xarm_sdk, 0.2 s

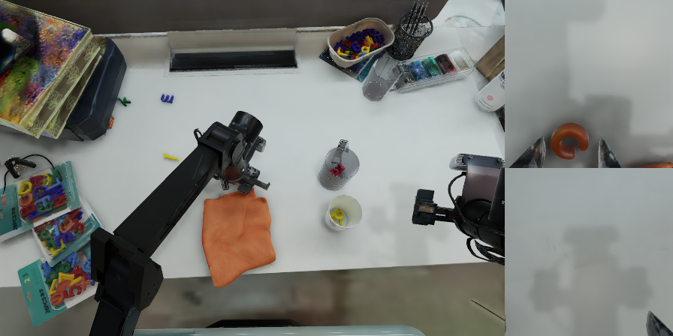R 298 -359 168, 49 -9 -87, -19 -98 0, 88. L 421 31 16, 8 -5 -100, -52 -85 0, 35. Camera 158 11 755, 37 -3 -93, -6 -100 0
right.set_servo_cartesian([297.8, -359.5, 167.6, -179.8, -29.8, -11.2])
right.set_gripper_position(847)
left.set_servo_cartesian([421.3, 31.3, 16.3, 179.8, -5.4, -31.4])
left.set_gripper_position(341)

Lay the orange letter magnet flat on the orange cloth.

right.set_servo_cartesian([297.8, -359.6, 167.6, -179.8, -29.8, -11.2])
right.set_gripper_position(846)
left.set_servo_cartesian([423.1, 31.3, 12.9, 179.9, -5.8, -31.5])
left.set_gripper_position(338)
